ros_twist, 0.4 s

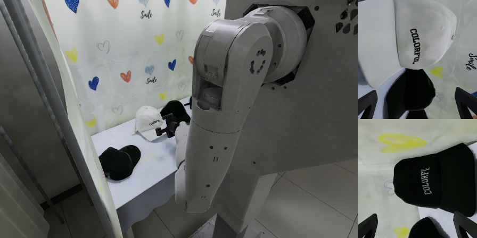R 588 -444 129, 84 -39 -37, -33 16 -93, 89. L 570 0 140, 93 -7 -37, 37 -2 93, 89. Base. Camera -225 520 826, 65 -51 -56, -62 -79 0

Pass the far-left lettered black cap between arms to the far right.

right_twist: {linear: {x: 0.000, y: -0.001, z: -0.031}, angular: {x: 0.00, y: 0.00, z: 0.00}}
right_gripper: {position: 0.089}
left_twist: {linear: {x: 0.002, y: 0.002, z: -0.029}, angular: {x: 0.01, y: 0.00, z: 0.00}}
left_gripper: {position: 0.089}
cmd_vel: {linear: {x: 0.000, y: 0.000}, angular: {z: 0.000}}
